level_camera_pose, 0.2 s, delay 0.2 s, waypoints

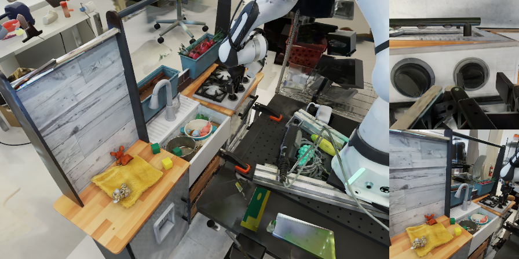R 179 770 1000, 0 100 -2, -51 -1 -86, 45. Camera 926, 0 71 71, 100 0 0
R545692500500600498449499414045

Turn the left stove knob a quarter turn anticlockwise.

R544695502500600500446500416044
